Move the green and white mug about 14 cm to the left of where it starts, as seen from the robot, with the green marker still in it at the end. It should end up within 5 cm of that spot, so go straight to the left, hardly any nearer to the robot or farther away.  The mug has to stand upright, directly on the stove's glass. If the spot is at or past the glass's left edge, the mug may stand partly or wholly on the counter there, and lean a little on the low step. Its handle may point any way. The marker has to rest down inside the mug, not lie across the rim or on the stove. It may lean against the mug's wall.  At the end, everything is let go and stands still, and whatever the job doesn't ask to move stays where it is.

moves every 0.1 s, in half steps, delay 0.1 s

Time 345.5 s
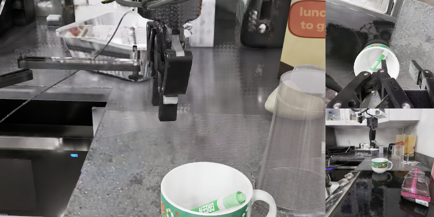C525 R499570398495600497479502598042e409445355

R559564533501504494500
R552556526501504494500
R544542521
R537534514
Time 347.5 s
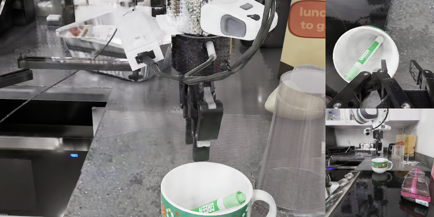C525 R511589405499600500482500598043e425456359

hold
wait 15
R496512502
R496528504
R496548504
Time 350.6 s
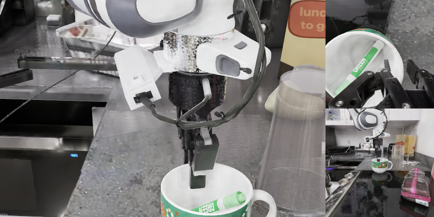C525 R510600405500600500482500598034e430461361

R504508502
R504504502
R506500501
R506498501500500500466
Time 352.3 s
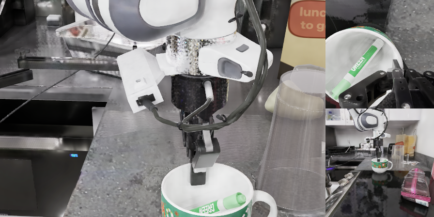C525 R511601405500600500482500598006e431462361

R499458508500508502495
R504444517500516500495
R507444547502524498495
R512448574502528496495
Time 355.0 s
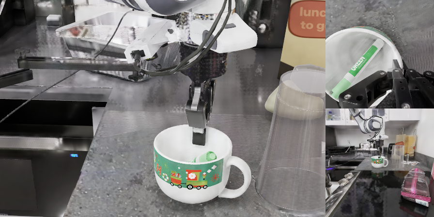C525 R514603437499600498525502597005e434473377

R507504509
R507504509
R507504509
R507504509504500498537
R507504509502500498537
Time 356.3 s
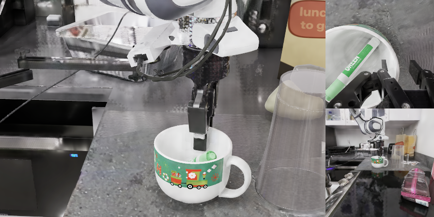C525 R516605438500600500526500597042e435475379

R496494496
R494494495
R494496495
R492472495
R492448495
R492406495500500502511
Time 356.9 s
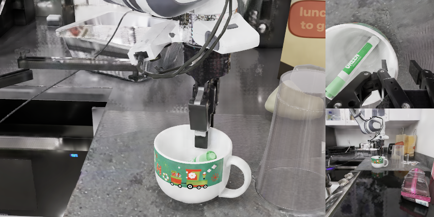C525 R516603438501600500526500597042e434474378

R489376493500500504511
R485358492498498504540
R483354492498498504535
R481400492497498506535
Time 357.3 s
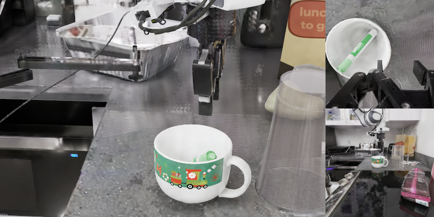C525 R518585439502600500526499596059e429467376

R481448494499498506524
R483490494499498506515
R487512495499498506505
R489514495499498506500
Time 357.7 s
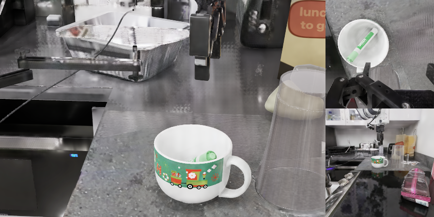C525 R516574438502600500526499596088e425461373

R492510497
R496506500
hold
hold
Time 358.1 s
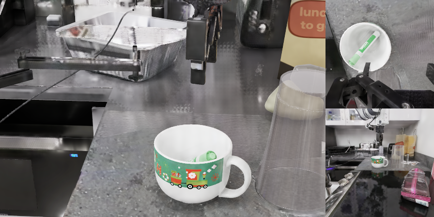C525 R515575438500600500526500597088e425461373

R504502500
R504502502
R504502502
R504502504
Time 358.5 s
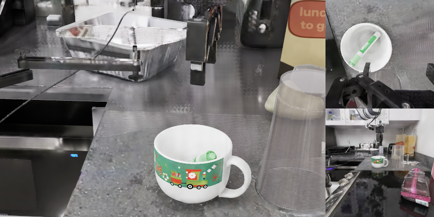C525 R515576437499600500525500597088e426461373

R504500504
R504500502
R504498502
hold
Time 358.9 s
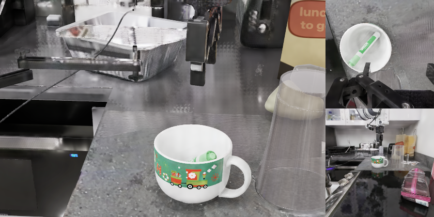C525 R515576438499600500525500597088e426462373

hold
hold
hold
hold
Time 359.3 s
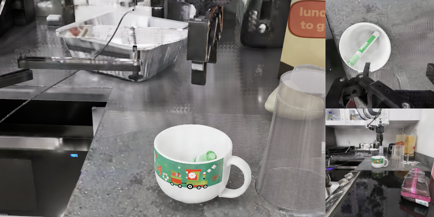C525 R515576438499600500525500597088e426462373

hold
hold
hold
hold
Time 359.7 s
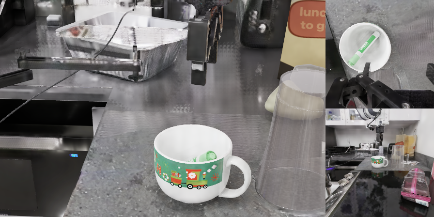C525 R515576438499600500525500597088e426462373

hold
hold
hold
hold
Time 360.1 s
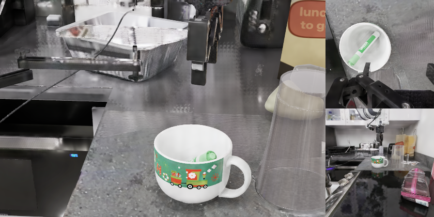C525 R515576438499600500525500597088e426462373

hold
hold
hold
hold
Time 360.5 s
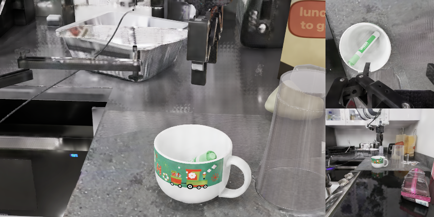C525 R515576438499600500525500597088e426462373

done
